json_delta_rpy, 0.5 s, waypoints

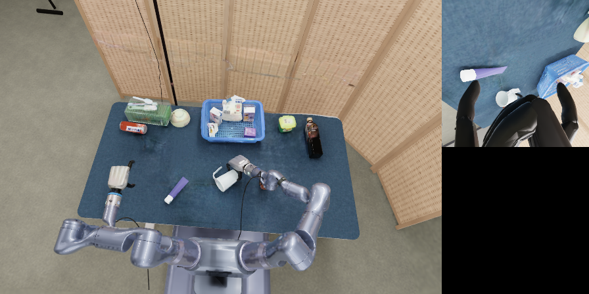R 423 -53 43, -45 36 -82, 76 64 -14, 64, tips -34 88 122, -50 138 136, -46 76 90, -56 72 72, -63 75 51. L 348 431 176, 41 -54 -73, 89 4 46, 96, tips 30 74 132, 43 155 135, 39 78 82, 46 79 64, 56 80 46. Camera -110 17 1359, 47 1 -88, 4 -100 2

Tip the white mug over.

{"right": {"position": {"x": 2.1, "y": -2.8, "z": 9.2}, "rotation": {"roll": 0.1, "pitch": 0.2, "yaw": -0.1}, "grip": 0.99, "thumb": {"thumb_x": -3.0, "thumb_y": -8.9, "thumb_z": 6.9}, "index": {"index_x": 1.2, "index_y": 12.9, "index_z": -1.0}}, "left": {"grip": 0.99}}
